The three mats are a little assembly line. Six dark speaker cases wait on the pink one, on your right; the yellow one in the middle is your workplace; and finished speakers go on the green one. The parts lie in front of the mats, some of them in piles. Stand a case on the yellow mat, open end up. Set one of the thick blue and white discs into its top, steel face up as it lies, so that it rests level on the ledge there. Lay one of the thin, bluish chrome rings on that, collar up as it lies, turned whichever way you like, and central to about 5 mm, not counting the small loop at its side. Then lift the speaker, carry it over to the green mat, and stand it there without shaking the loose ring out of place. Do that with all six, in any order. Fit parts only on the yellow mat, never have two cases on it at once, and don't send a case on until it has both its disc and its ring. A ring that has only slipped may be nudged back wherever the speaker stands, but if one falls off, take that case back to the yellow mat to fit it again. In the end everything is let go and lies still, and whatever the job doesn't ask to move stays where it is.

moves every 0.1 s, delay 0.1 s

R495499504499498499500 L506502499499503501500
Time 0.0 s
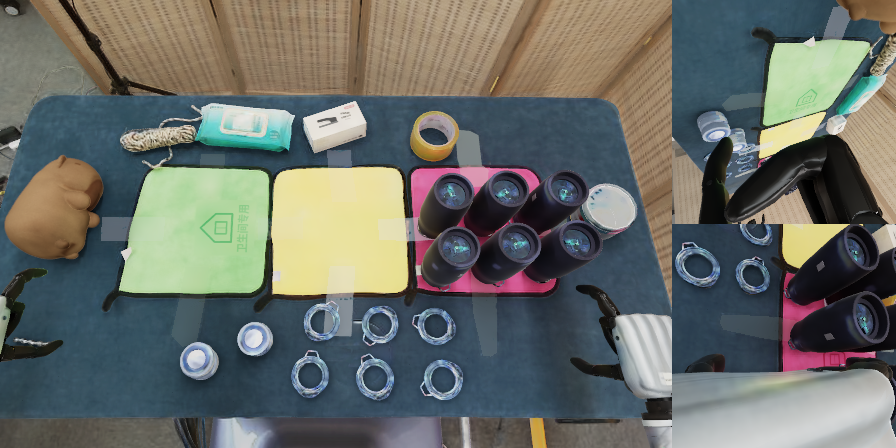C570 R595665273454579539500455589103e615591200 L389665280557570542483459590101e375589203

R490498508497496498500 L512504499499506502500
R481496515495492495500 L521508498498511504500
R476495520494489493500 L528511498497514506500
R472493523494488493500 L531512498497514506500
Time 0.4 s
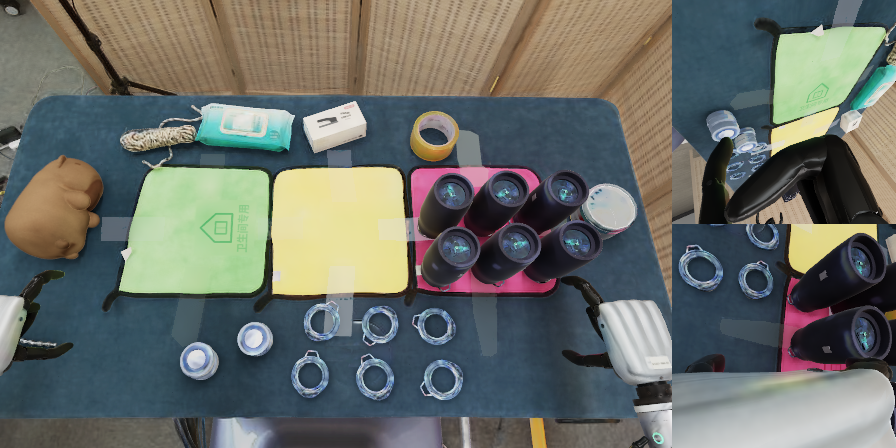C570 R590664277455583531490460591103e614587204 L396667279558574534495461592101e375589205

R473493523493488493500 L530511498497514506500
R481495516495492495500 L521508498498510504500
R481495517496492495494 L520507498498510504500
R476496519494490494494 L525509498497512505500
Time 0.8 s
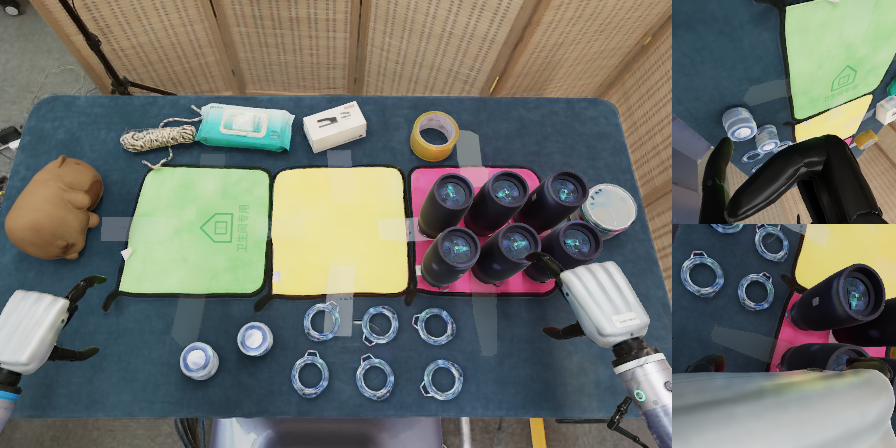C570 R580662285459589518474470592103e611577213 L406671278558579522514464592101e376589209

R480494517496491496500 L521507498498510503500
R480495517495491495500 L521507498498510504495
R477497519493489493500 L525510498497512505495
R480494517496492495500 L522507499498510503500
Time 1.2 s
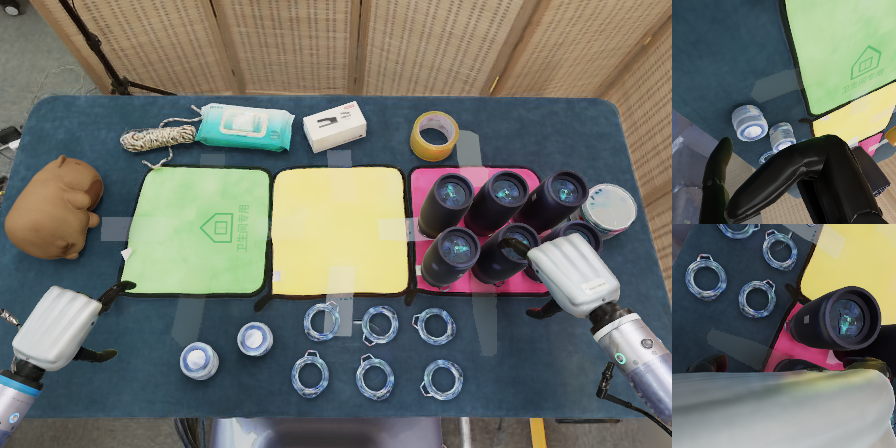C570 R571661292463593505460480589099e606570220 L415674277555583510530469590100e377588213

R480496517496492494492 L521507498498510504495
R476498519494490494492 L525510497497513505500
R479495517497491495500 L522507498498510504500
R481497516496491494500 L522508499498511505500
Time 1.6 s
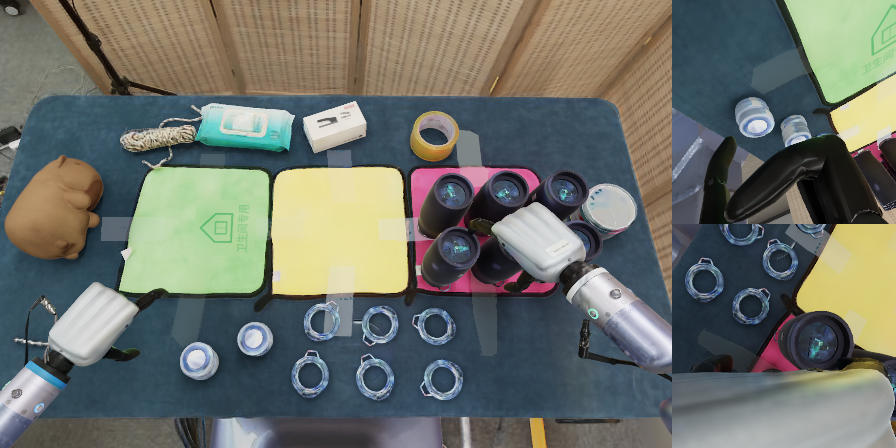C570 R561659300471596494446489584090e600565227 L425677277550587499547474584094e379587220

R477500518494490493500 L529511497497514505500
R479498517497490494500 L535511497497516506491
R485501510497493496500 L535512497497516506491
R496503504498497497500 L536511497496517506492
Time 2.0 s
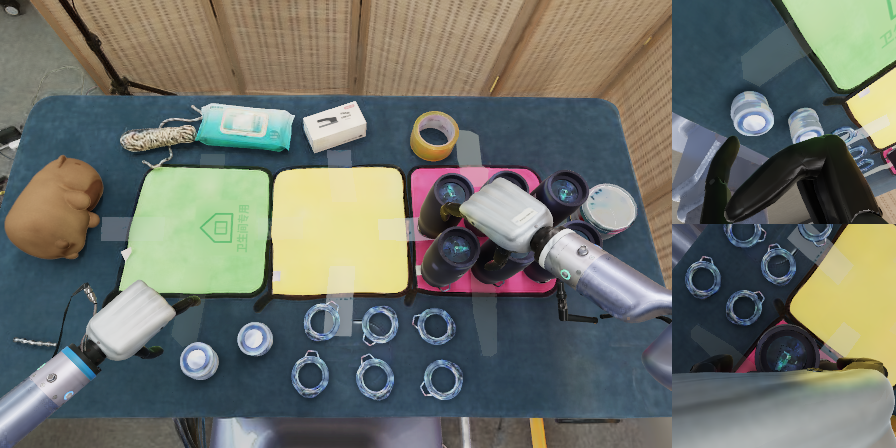C570 R554659306478596484437499578090e594563233 L438682275541590485566482573084e383587227

R498501502 L535512497496517506500
L533512497497516506500
L529511497498514506500
L521507498498510504500
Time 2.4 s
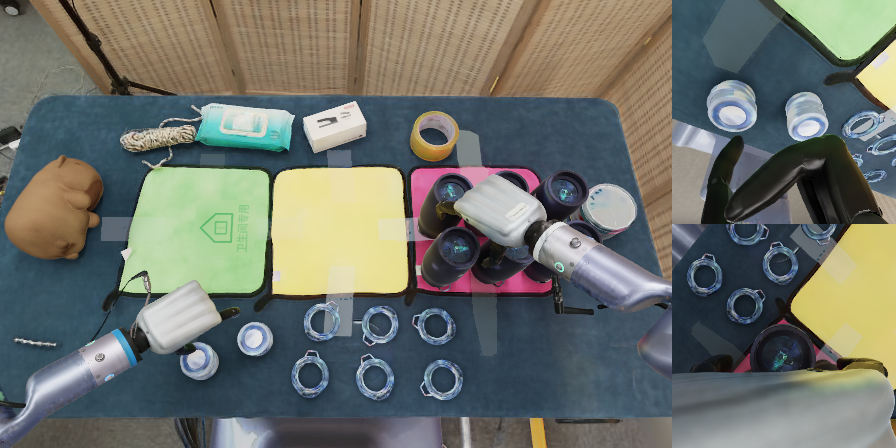C570 R553659307480596483436500577090e593563234 L451687274528592474581492558080e389586236

L517506498498508503500
L515506498499507503500
L514505498499506503500
L511504499499505503500
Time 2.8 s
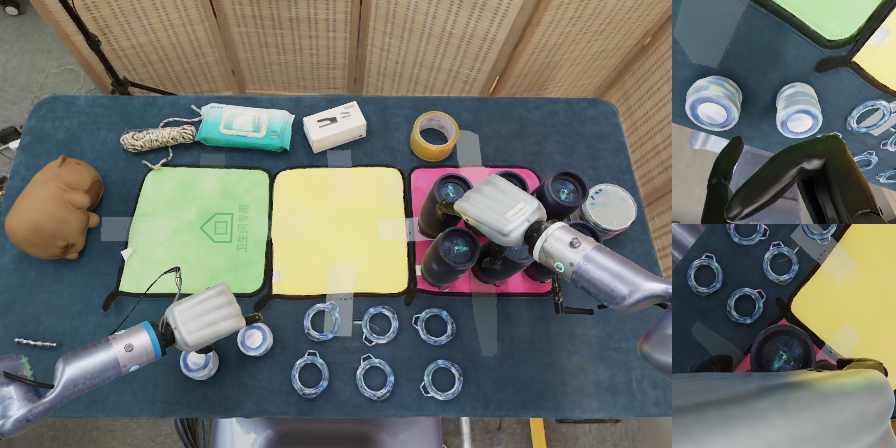C570 R553659307480596483436500577090e593563234 L457689273521593469587496549080e393586241

L510503499499505502500
L507502500499503501500
L505503500500503501500
L505503499500503501500
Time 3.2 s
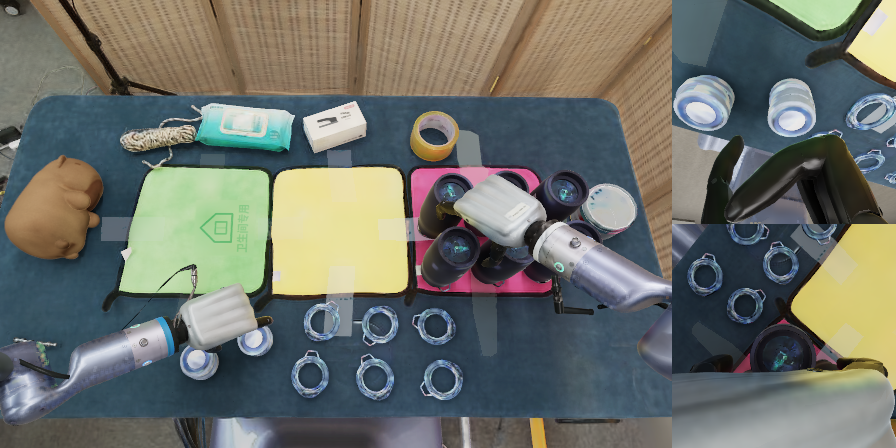C570 R553659307480596483436500577090e593563234 L460690274518593468589498545079e396586244

L507503498499503501500
L507503499499503501500
L504502500
hold
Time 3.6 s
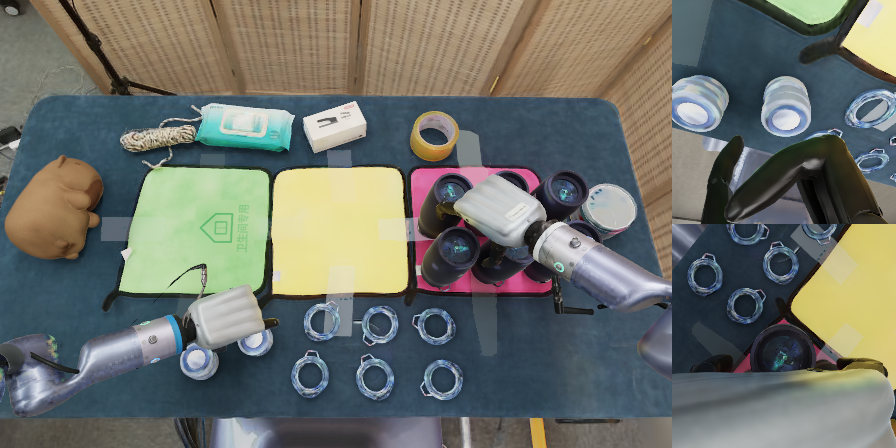C570 R553659307480596483436500577090e593563234 L462691273516593466591499542079e398586245

hold
hold
R501514499
R502528498
R502529497
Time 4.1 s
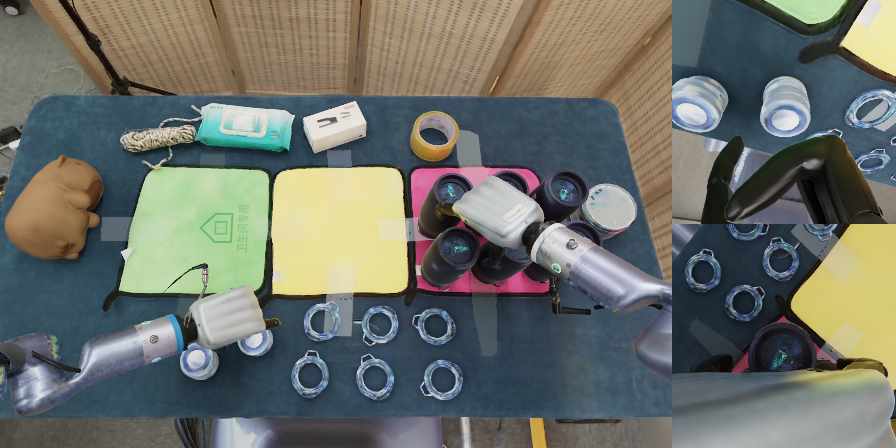C570 R553663307481597484436500576090e593565235 L462691273516593466591500542079e398586246

R500521499
R499513501
R499510500
R500506501500500500494
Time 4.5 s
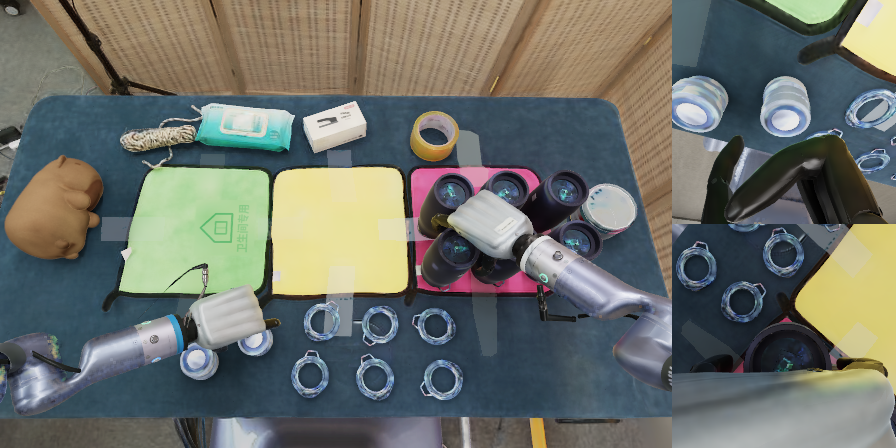C570 R554671306480597483436501577090e595572237 L462691273516593466591500542079e398586246

R500504500500500500494
R500501500500500500478
R500500500500500500481
R501500500500500500485
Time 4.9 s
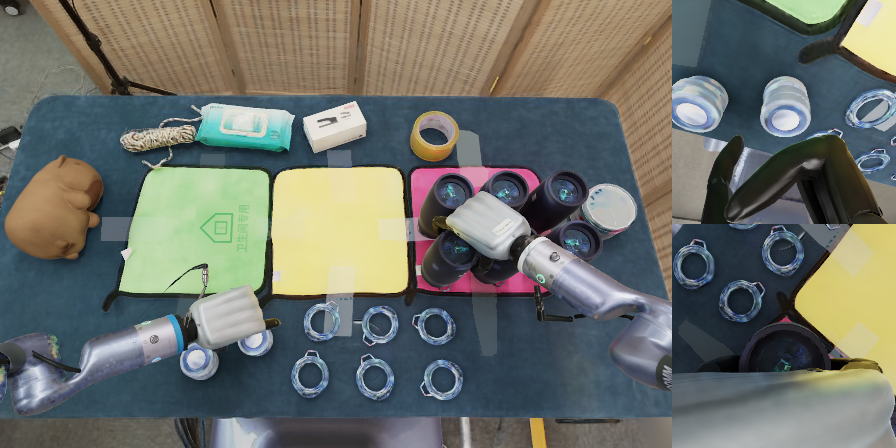C570 R553672306480597483436501577075e595574238 L462691273516593466591500542079e398586246

R500500500500500500485
R500493500501500500485
R499486501
R487485505
